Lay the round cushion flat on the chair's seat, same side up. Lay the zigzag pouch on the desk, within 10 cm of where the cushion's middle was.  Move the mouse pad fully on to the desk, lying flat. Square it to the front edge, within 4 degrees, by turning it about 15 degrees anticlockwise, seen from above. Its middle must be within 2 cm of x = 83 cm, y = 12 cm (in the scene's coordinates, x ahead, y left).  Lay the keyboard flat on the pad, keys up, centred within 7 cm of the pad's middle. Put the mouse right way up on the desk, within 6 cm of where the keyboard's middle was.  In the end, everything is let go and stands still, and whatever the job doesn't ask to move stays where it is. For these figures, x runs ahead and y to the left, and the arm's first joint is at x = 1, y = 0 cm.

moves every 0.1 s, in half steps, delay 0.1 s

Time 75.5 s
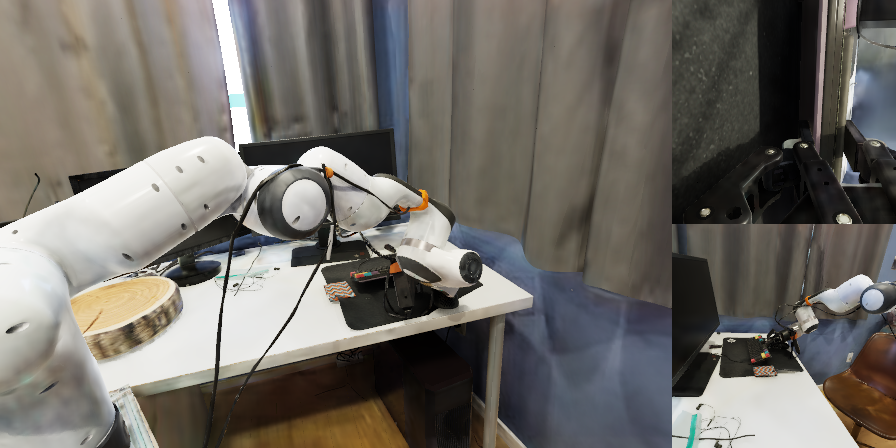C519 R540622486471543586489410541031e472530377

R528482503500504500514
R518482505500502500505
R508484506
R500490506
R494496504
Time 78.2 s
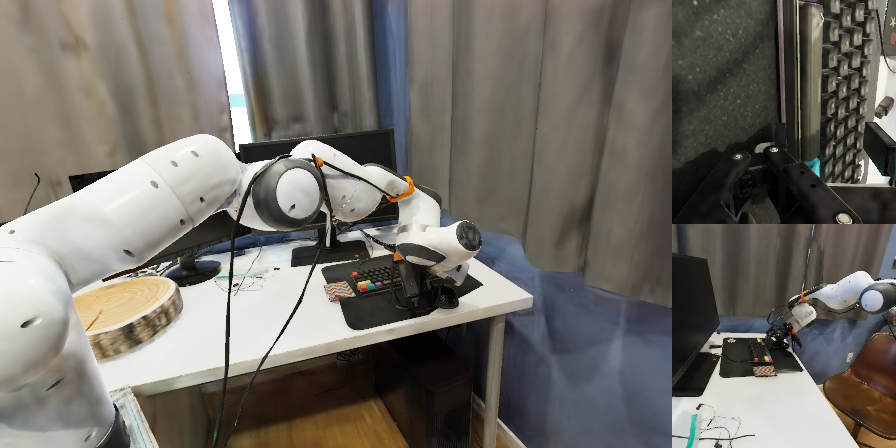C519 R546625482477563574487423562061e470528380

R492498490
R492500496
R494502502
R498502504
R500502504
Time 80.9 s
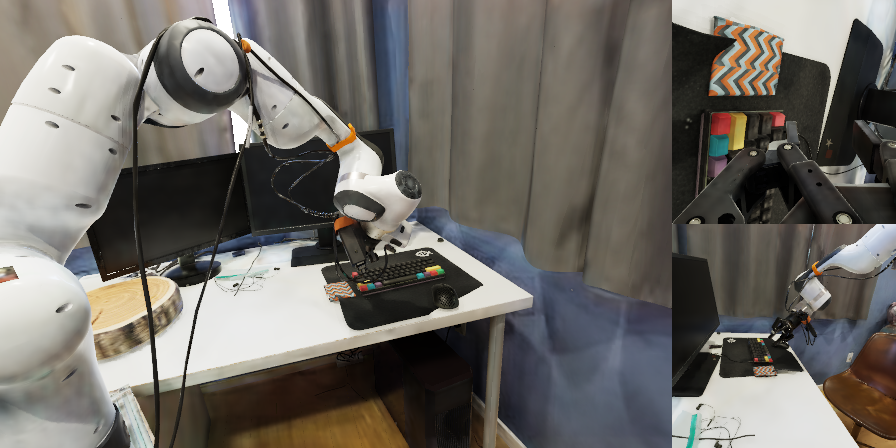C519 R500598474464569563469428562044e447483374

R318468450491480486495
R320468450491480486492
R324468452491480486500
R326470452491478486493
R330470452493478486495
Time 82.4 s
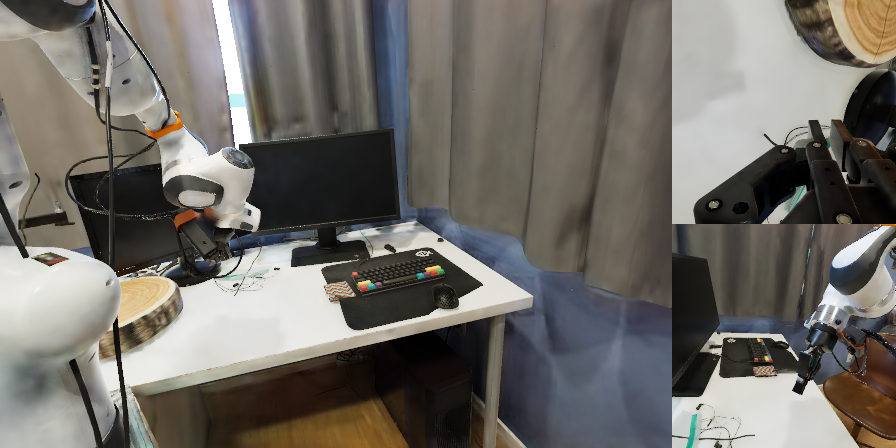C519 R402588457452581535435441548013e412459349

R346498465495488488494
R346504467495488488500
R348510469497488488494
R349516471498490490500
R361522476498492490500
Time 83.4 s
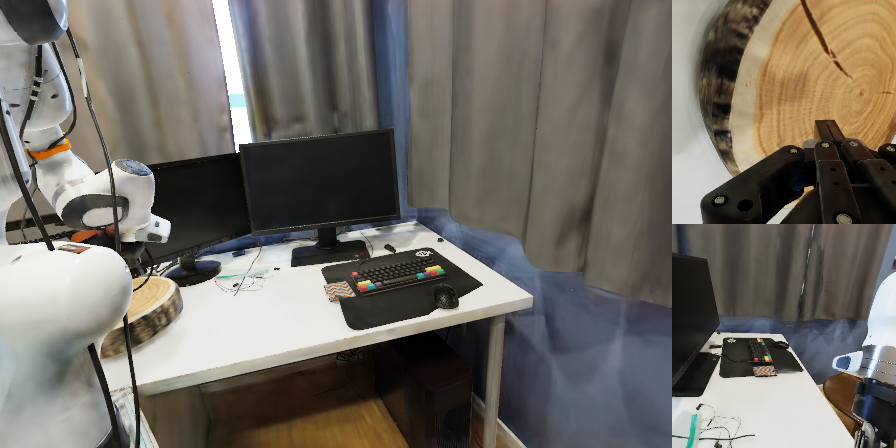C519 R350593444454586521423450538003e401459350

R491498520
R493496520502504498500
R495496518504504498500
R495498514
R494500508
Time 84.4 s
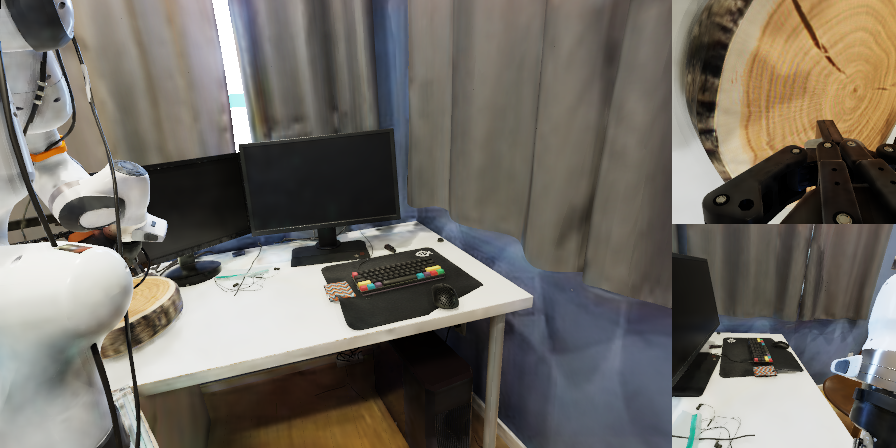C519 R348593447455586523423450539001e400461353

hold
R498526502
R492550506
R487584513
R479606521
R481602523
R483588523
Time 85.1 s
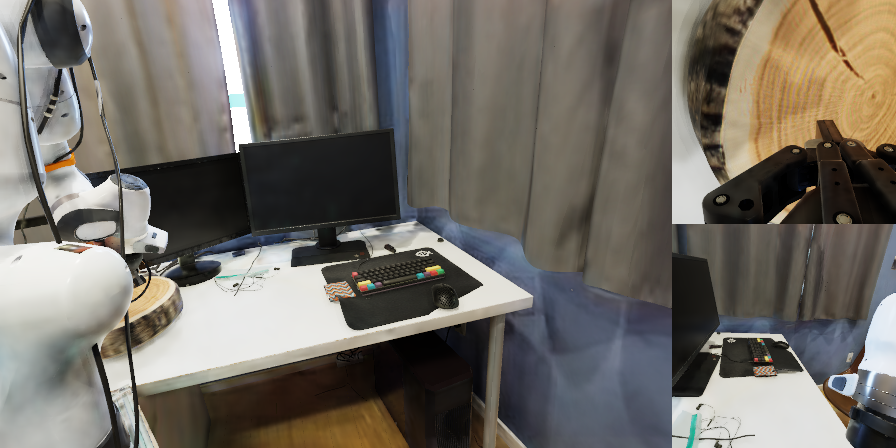C519 R347603447456587523423451540001e400464361

R489564521
R495542518
R497528514
R498522510
R498516506
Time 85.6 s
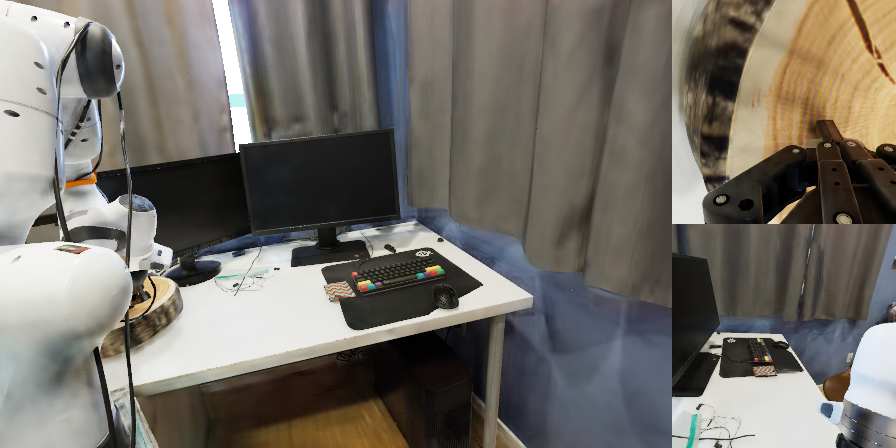C519 R345614449456587522423451540001e400471373

R500514502
R502514500
R502512500
R502512498
R502514498
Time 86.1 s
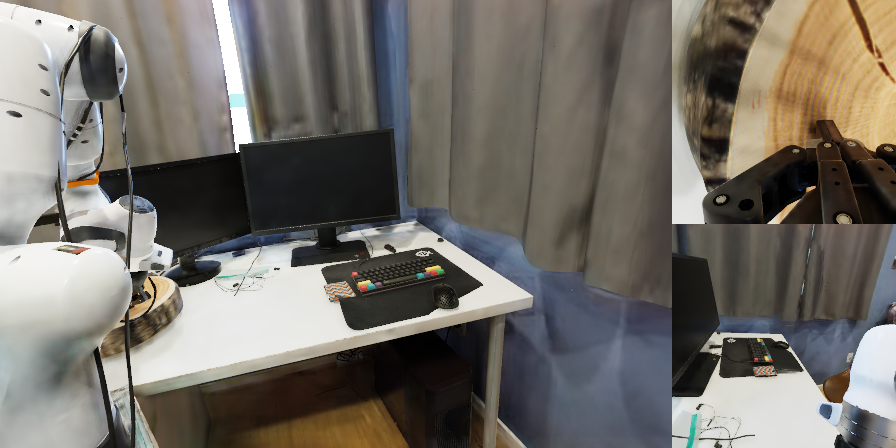C519 R345614450455587523423450540001e400471374

R502512498
R502512498
R502510498
R502508498
R502508498
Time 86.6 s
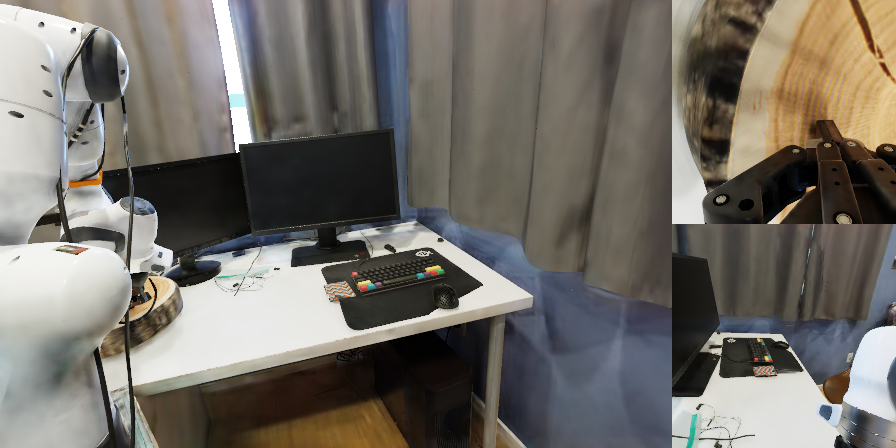C519 R345614450455586523423449539001e400472375

R502508498
R502508498
R502508498
R502508498
R502508498
R504508498
R504508498
R522506489
R541502482
R563502471
R582502462
R594502450
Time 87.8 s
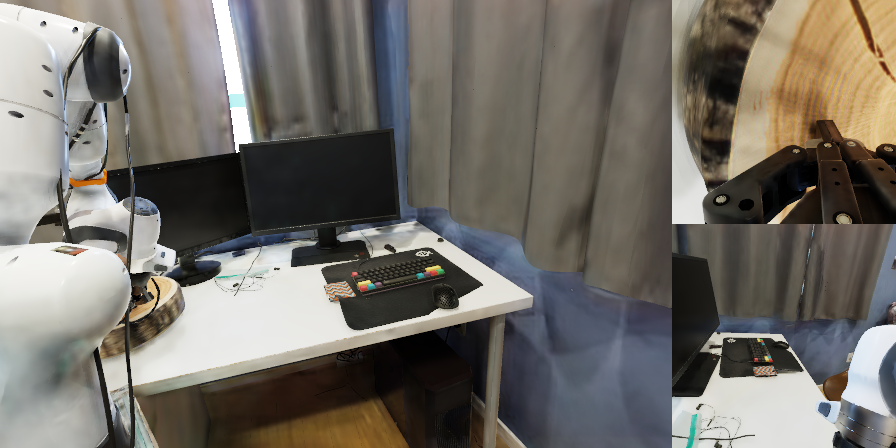C519 R347614450455586524424449539000e401471374

R599502441
R599502435
R597502431
R597502429
R597502429
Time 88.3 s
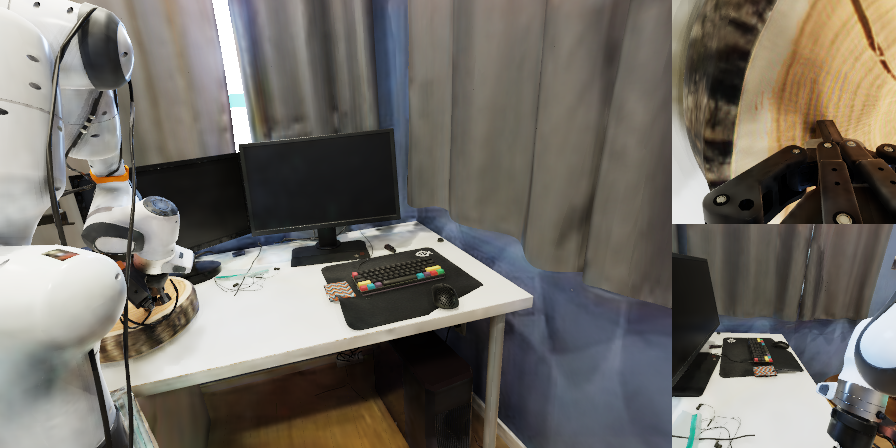C519 R361614446455586525424448539000e406468370

R597502429
R595502430
R595502430
R595502428
R593502428
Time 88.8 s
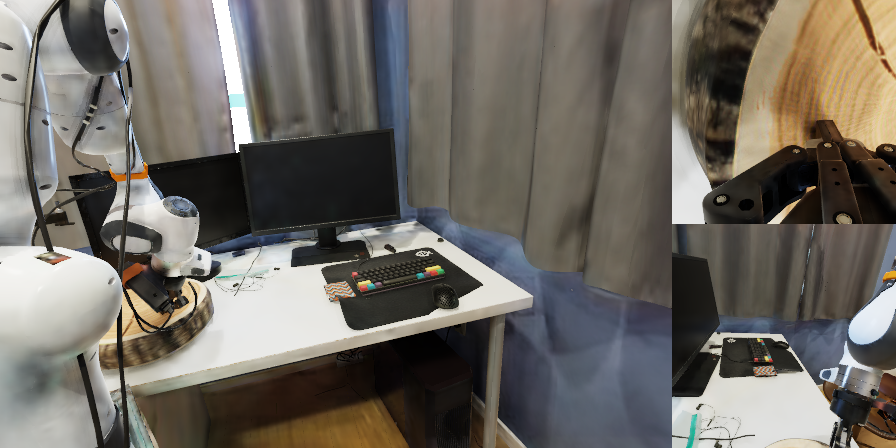C519 R375614441455586525424448539000e409465365

R593502428496496498500
R593502428494496496500
R591502426494496496500
R589502426494496498500
R589502426496494498500
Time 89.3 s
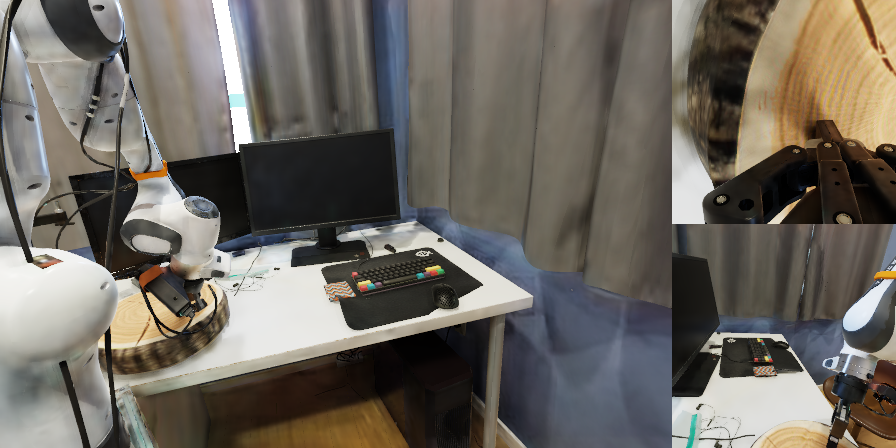C519 R389614435455586525424449540000e412463360

R589502426496494498500
R587500426496494498500
R585500426496496498500
R583500426496496498500
R583500426494494498500
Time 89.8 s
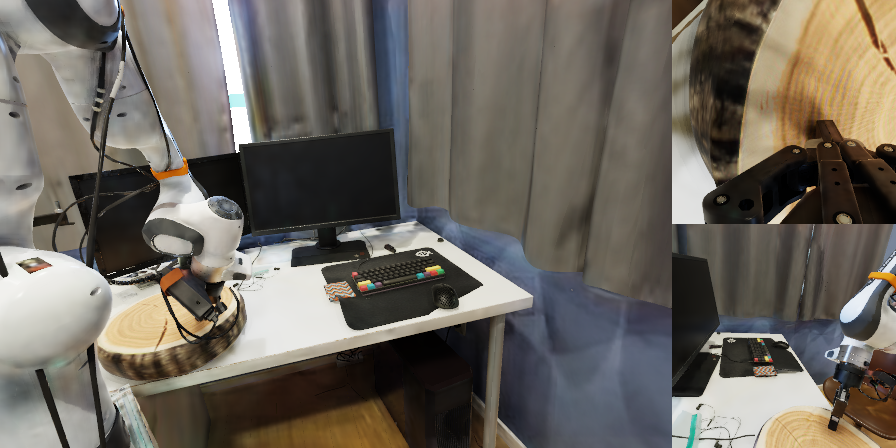C519 R404614430456586526424449540000e415461356

R581500426494494498500
R581500428494494500500
R579500428496496500500
R575500431
R569500433
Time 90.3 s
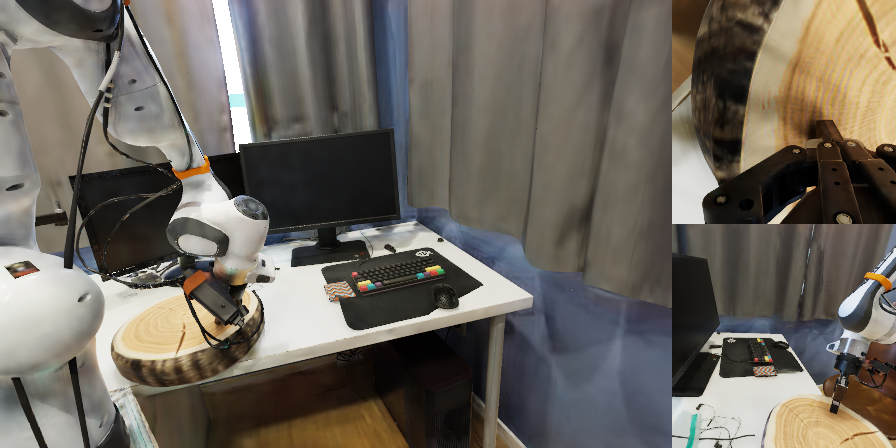C519 R418614424456586525424449540000e418461353

R547494442496496500500
R526488451494496500500
R508464458494494500500
R500442462494494500500
R496444464
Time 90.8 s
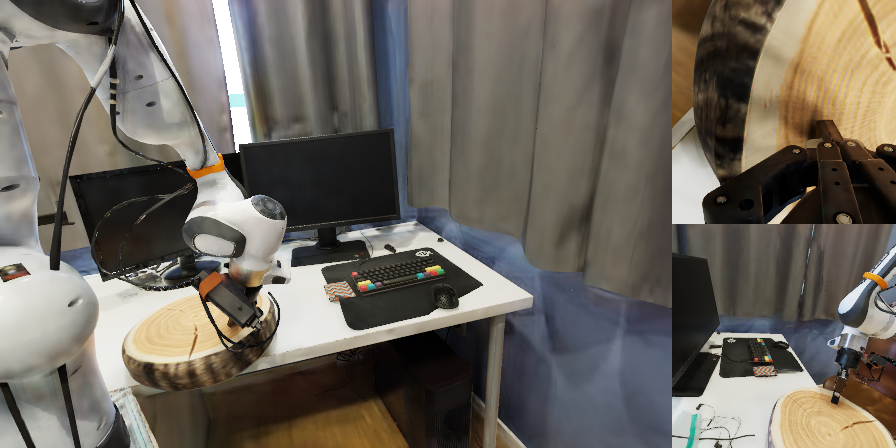C519 R426614420456586524423449539000e420460351

R493450468
R491460470
R489470470
R489476472
R493478480
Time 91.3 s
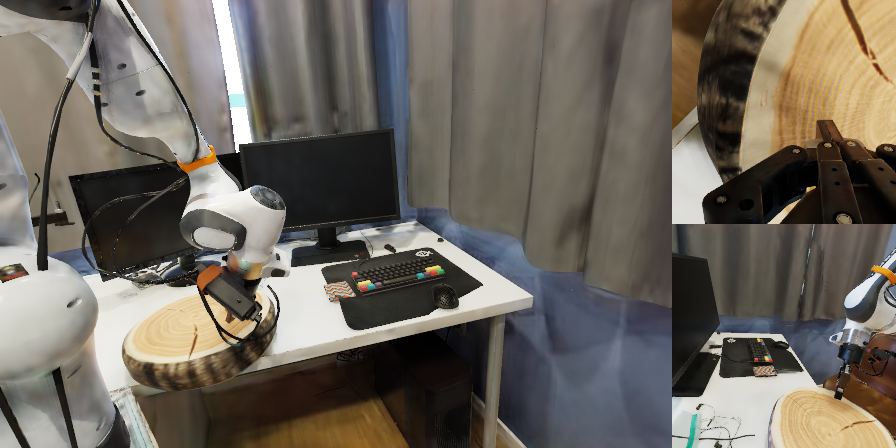C519 R426610418455587523422450539000e417458346

R498480490
R500484498
R500490502
R500496504
R500502504
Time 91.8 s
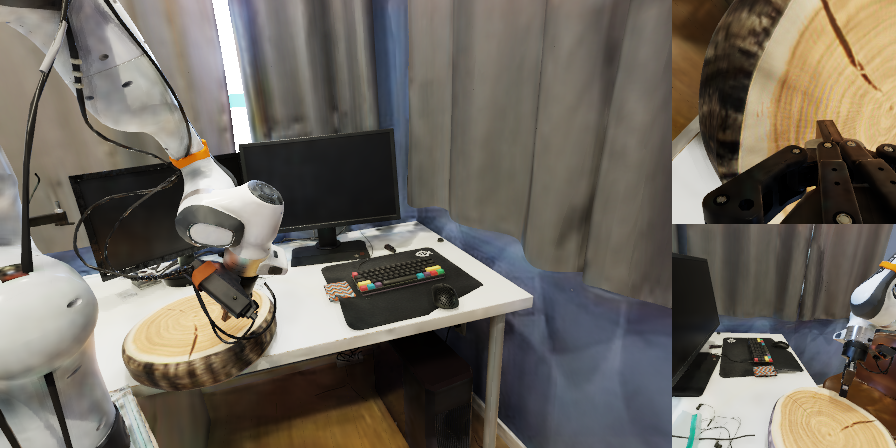C519 R426607415455586522423450539000e415457342

R498506504
R498506504
R498506504
R498506504
R500506504
R500506504
R502504504
R502504504
R504502506
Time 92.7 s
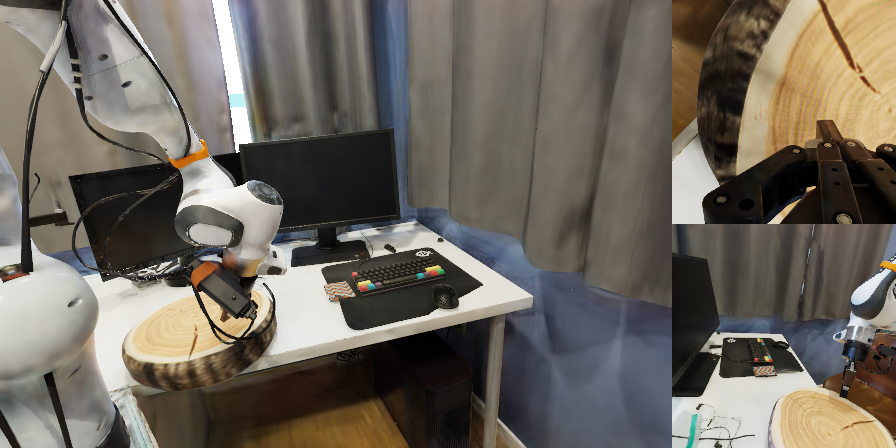C519 R425607415455586522423450539000e415457342

R504500506
R504500506
hold
hold
hold
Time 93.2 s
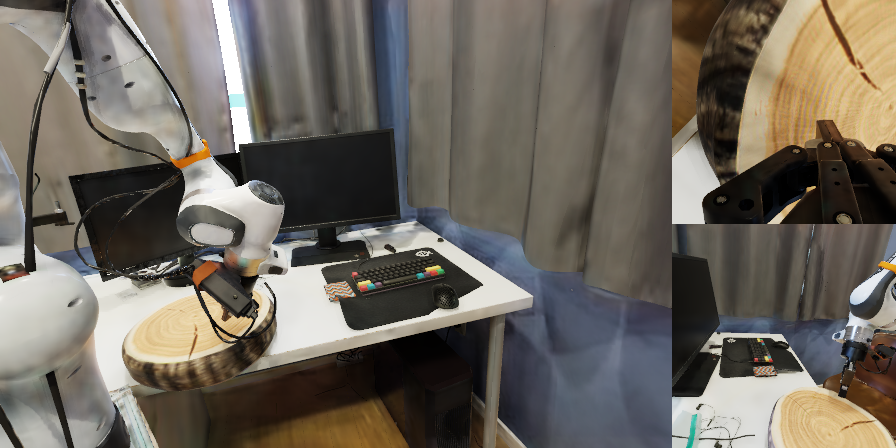C519 R426607416455586522423450539000e415458342

hold
R507498478510506510517
R514496457519510523517
R523490427532516543540
R530486405543520556533
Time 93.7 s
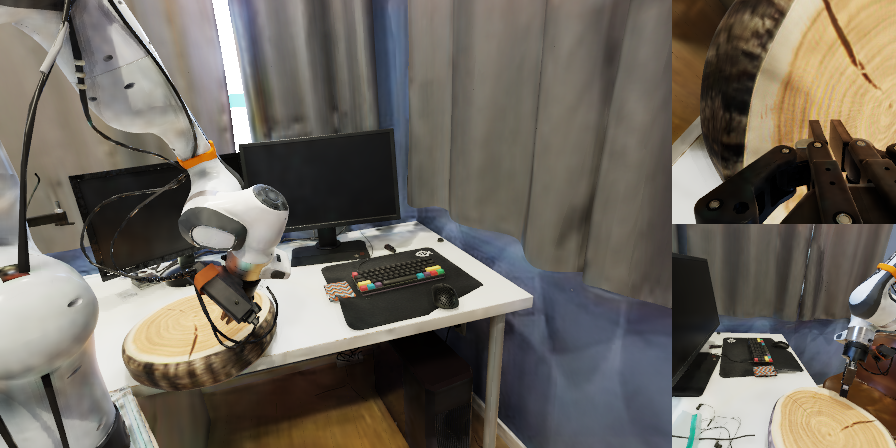C519 R427607413451583526427444539016e417458342

R535486398551526562540
R536490402555528564540
R528516421555528566540
R523544437555528566539
R516586463549522562533
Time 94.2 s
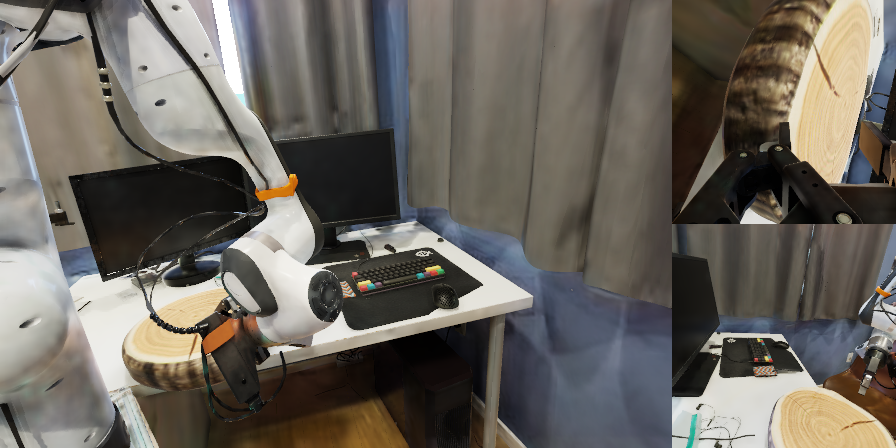C519 R432605394432549554460413528060e435464344

R511620483547520558524
R506616504538514546516
R499602516530512537507
R497562524523508523500
R503524530519508513500
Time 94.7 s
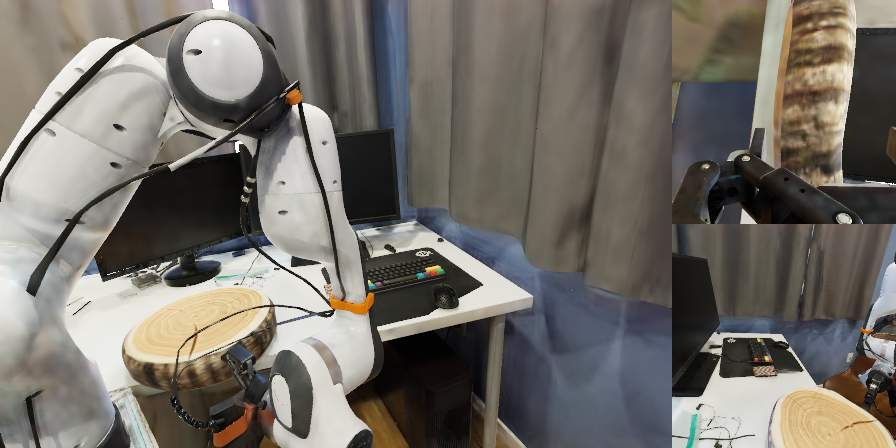C519 R433623387428517567489401513089e469492356

R513494529514508505500
R517478529512508501500
R517474527512508501500
R513474523510508502500
R509478520508508502500
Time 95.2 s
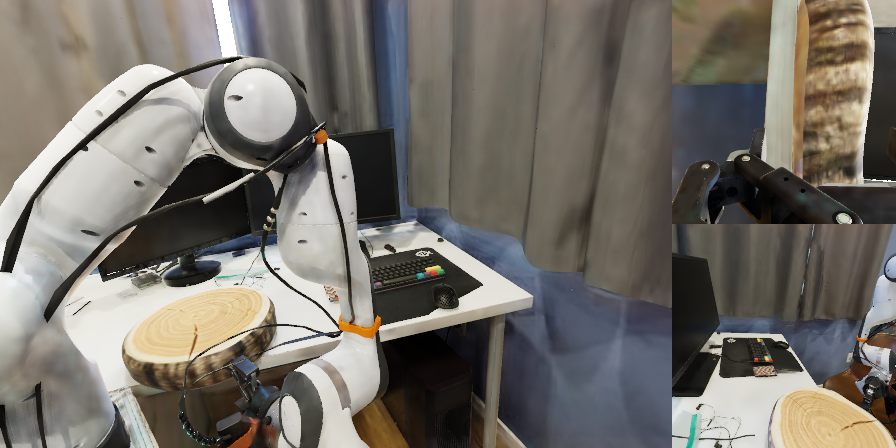C519 R433626389427511568493401509089e474501358

R507484512506506500500
R502490506
R498494502
R494496500
R494498498
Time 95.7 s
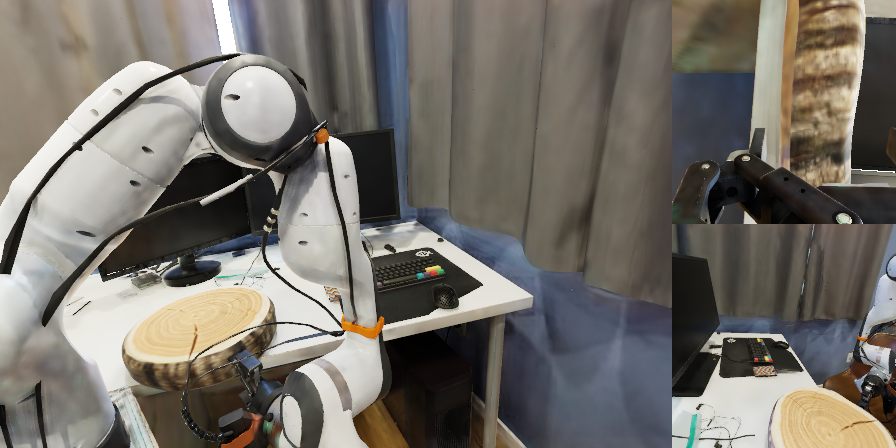C519 R434624391430508571494400505089e475500356

R494500498
hold
hold
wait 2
R487502513
R471502527
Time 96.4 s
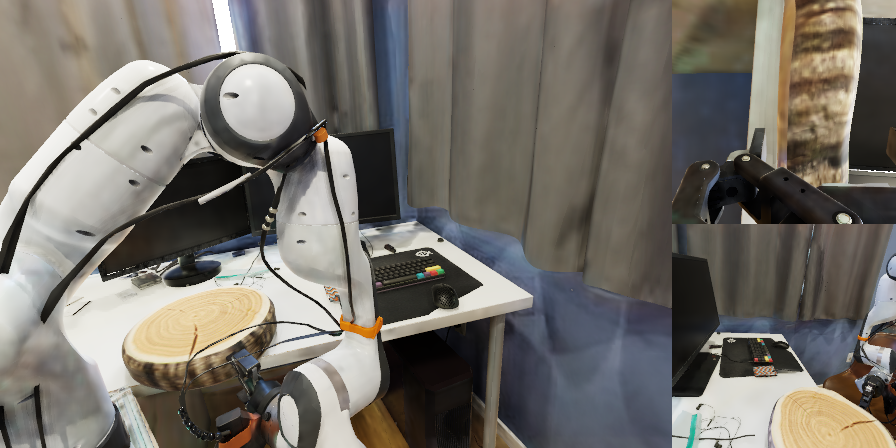C519 R434623391430508571494400505089e474500356

R458504540
R446506547
R442506547
R444506547
R452506540
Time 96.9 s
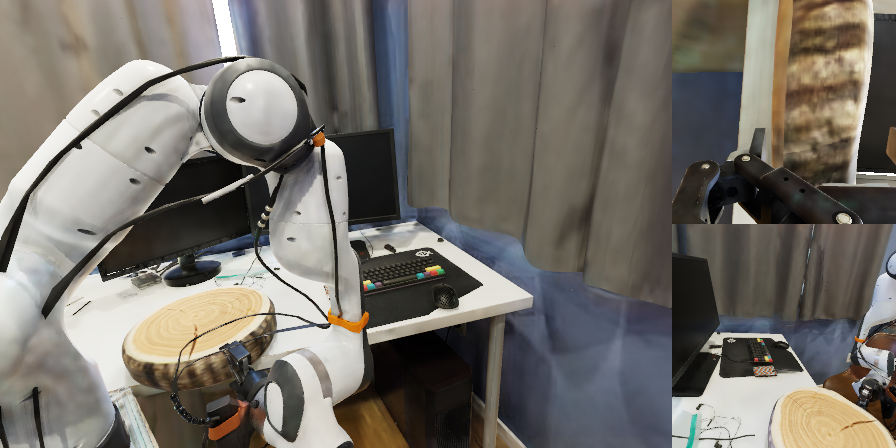C519 R427623399430507572495400505089e473499359

R460506534
R473506519
R486506509
R494506500496498496460
R498506498498500496460
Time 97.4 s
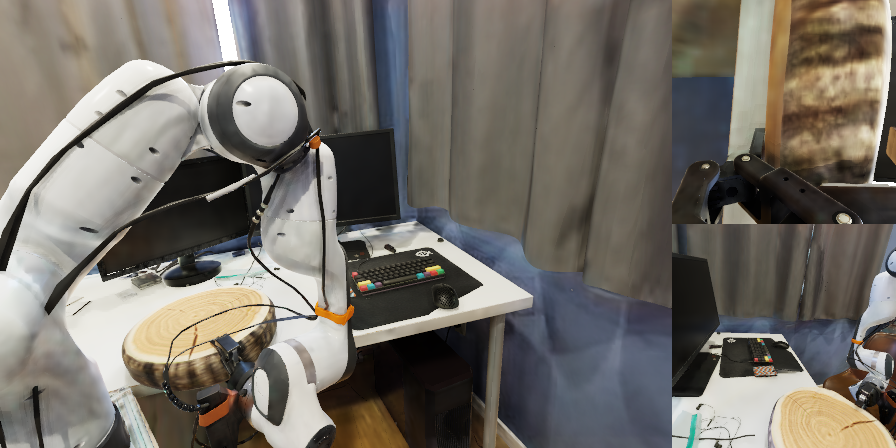C519 R421623404430507571495400505088e471499363

R498504500498498498460
R498502500498498498460
R498498500500498500460
R496498502500498500460
R496498500500498500460
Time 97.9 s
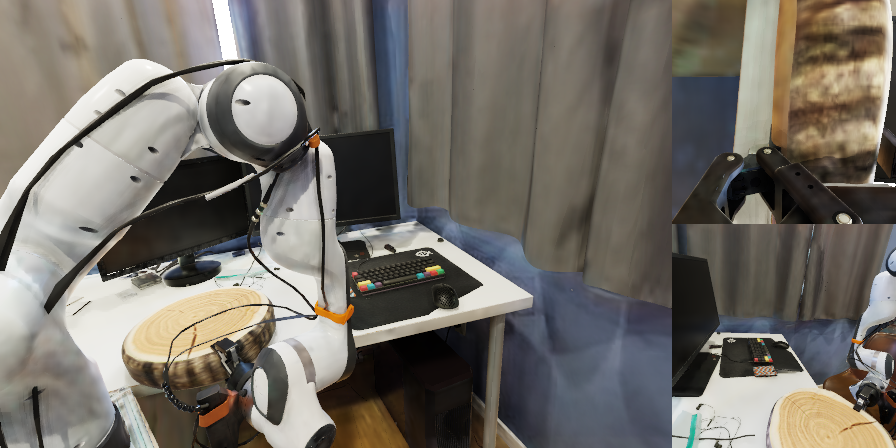C519 R421624404430509571494400506068e471499363

R498498500500500500460
hold
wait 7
R508474500500496500490
R514446499498494500490
R530408499498484498490
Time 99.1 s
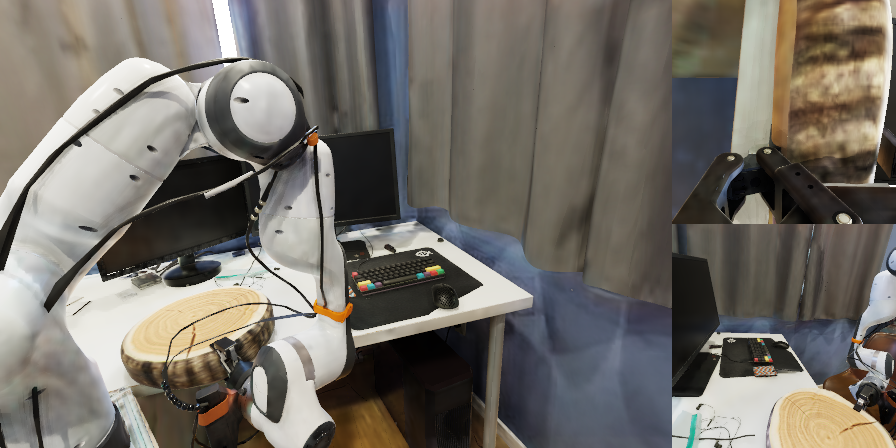C519 R421623404430509571493400506068e469496362

R544376498496476498490
R568366501496460496490
R588368504494448494490
R605396509492438492490
R615426513492432490490
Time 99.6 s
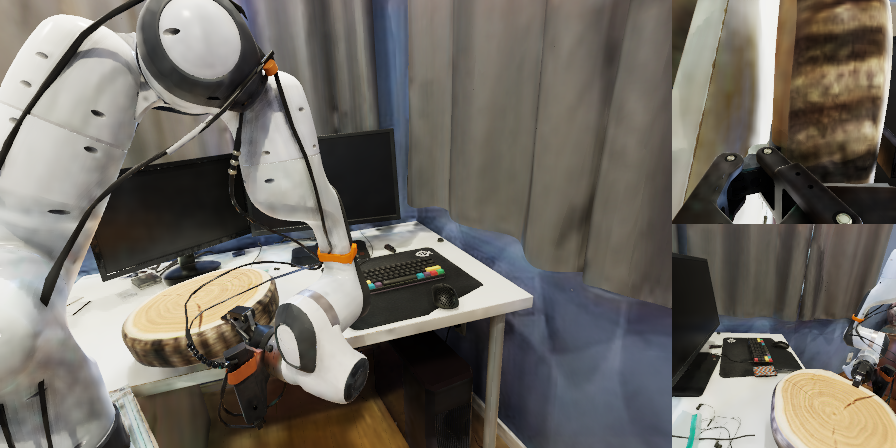C519 R432605406419513558488401505068e460482357

R619456511490430490490
R620478506490430492490
R620492501490428494490
R622502496490428496490
R622510490490428498490
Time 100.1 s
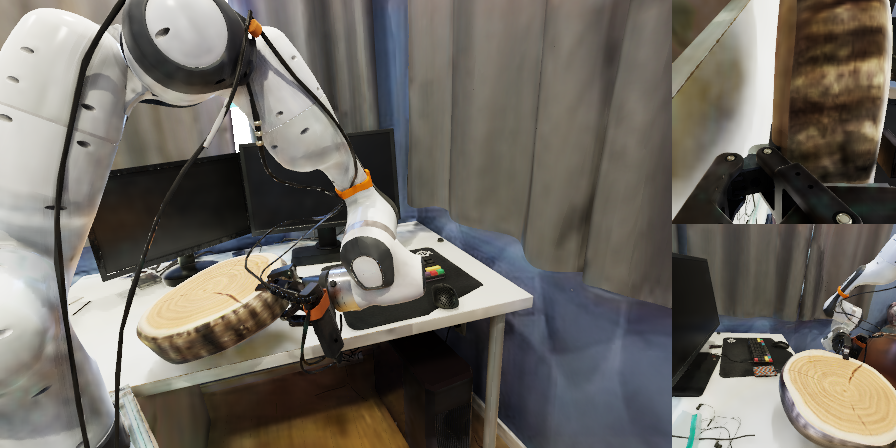C519 R452593409406524522475403500068e457481359

R622514488490428498490
R621516482490428498490
R623516480490428498490
R621516474492428498490
R621518470494428498490
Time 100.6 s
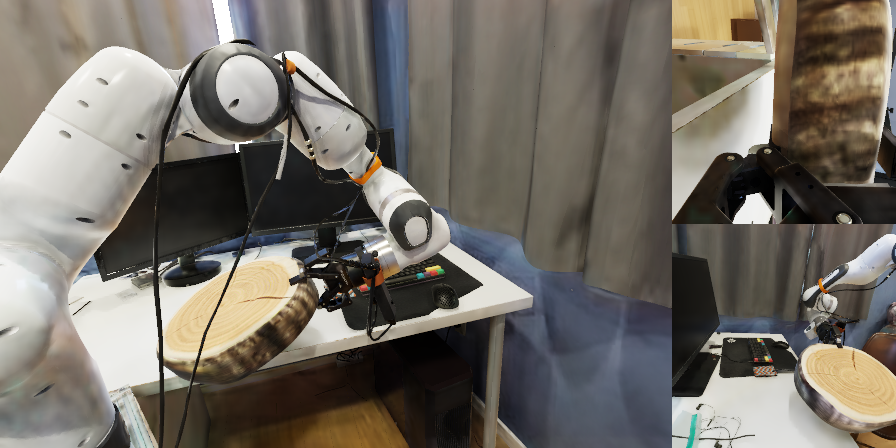C519 R471591407407531481471405491068e464494368

R617520465496428498490
R614522461496430498490
R606522455496430500490
R600522451496432500490
R592524446496432502490
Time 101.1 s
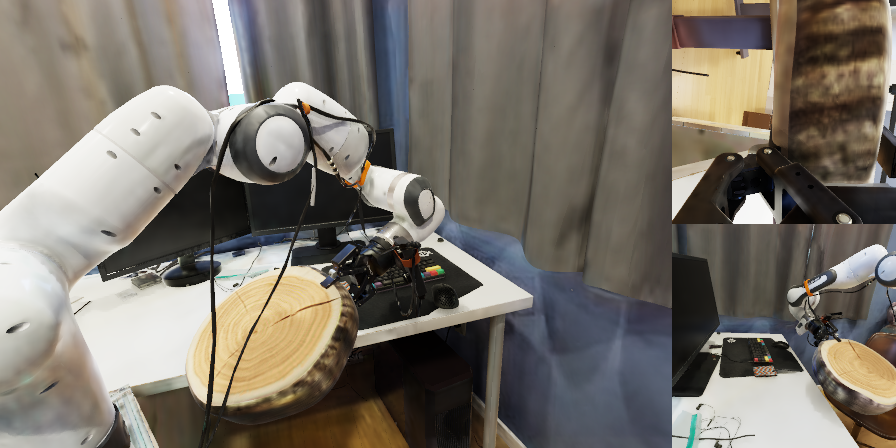C519 R489592400425535444473406478068e467508376

R585524440496432502490
R577524432494432502490
R573528427496432502490
R562530415496432502490
R554526405496432504490
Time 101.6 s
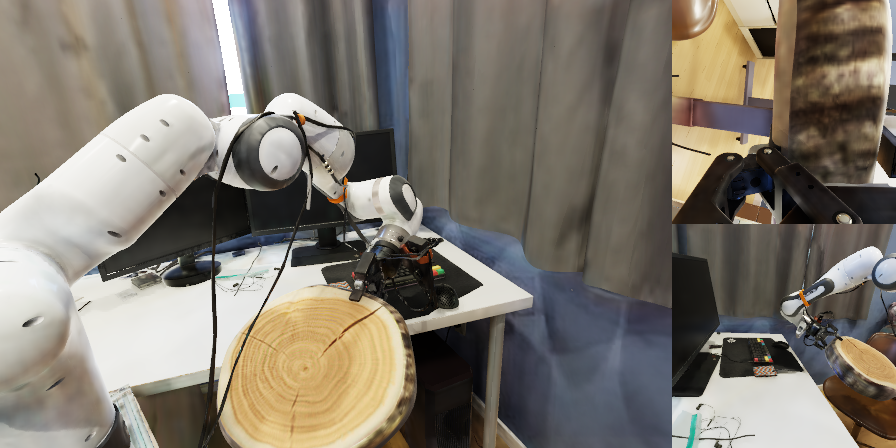C519 R503596391455536418482407468068e463509381

R545522398494430504490
R539520394494428504490
R531524392494428502490
R525526393494428502490
R519532393492428502490
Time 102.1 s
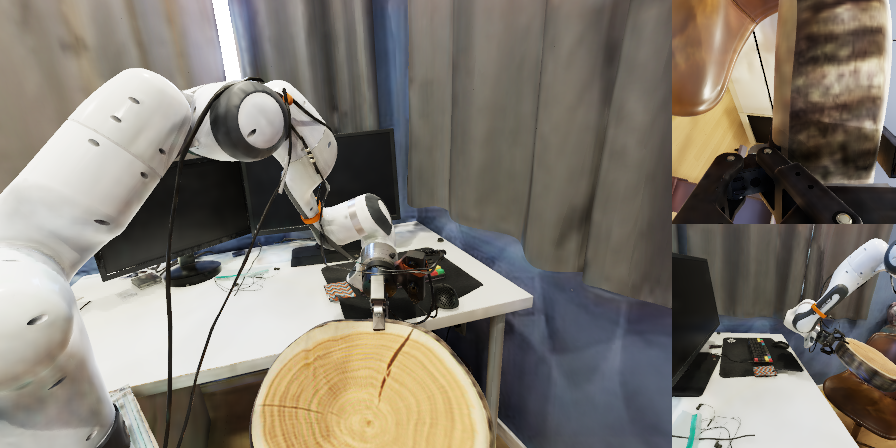C519 R512604376492535407495406465068e458498378

R513536395492426502490
R507544398492426502490
R503550400492428498490
R497558400492428496490
R495564400492430496490
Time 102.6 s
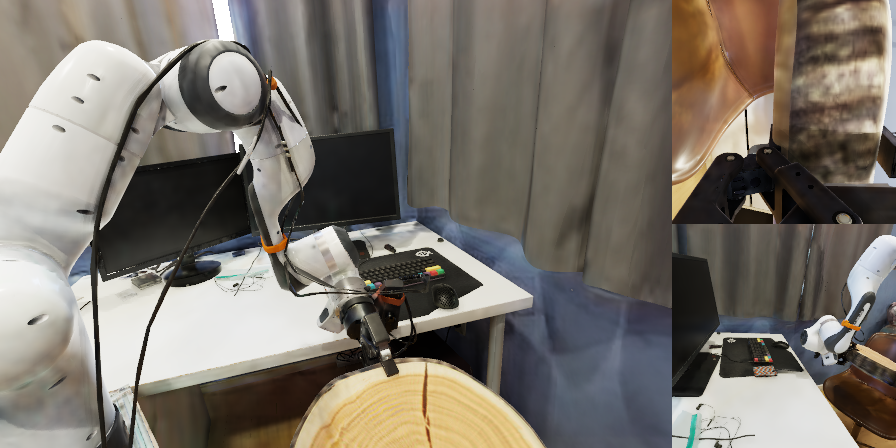C519 R514613358532532411510405470068e454488374

R490574404492430496490
R488584410492430494490
R488608418492432494490
R487632425490434492490
R489660440490442492490
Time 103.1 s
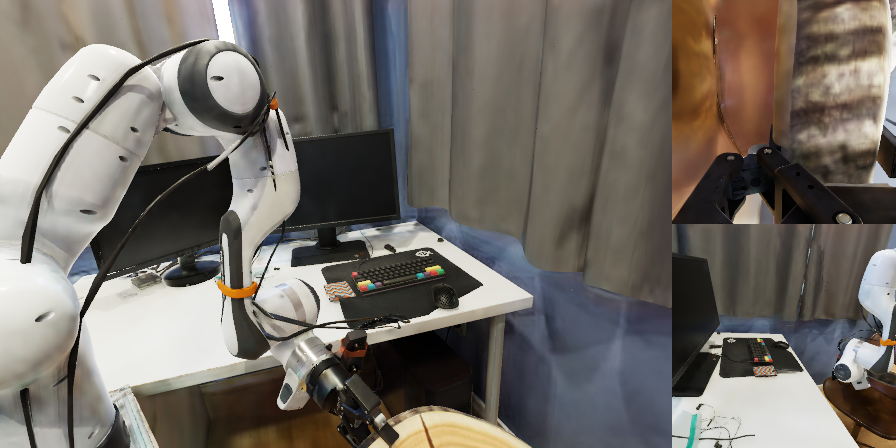C519 R510627340566527430518404480068e454492376

R492680454490450490490
R497692472489460488490
R503698486491466486490
R510684496491472486490
R512666497493478488490
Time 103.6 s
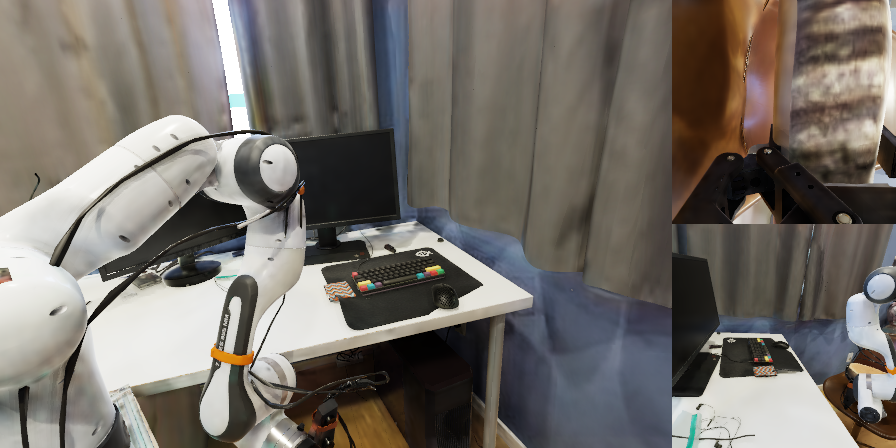C519 R505655331581522446519402488068e459522389

R512636499496482490490
R512610501498486492490
R512592501498490494490
R510584502498492494490
R508576500498492496490
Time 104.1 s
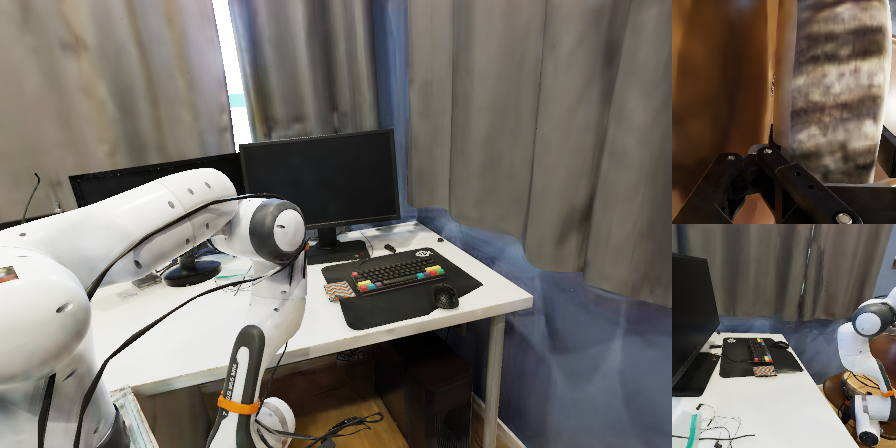C519 R505675331585519451516402491067e457546392

R506570498498494496490
R502554496496494496490
R502540494496494496490
R500528494496496498490
R500520492496496498490
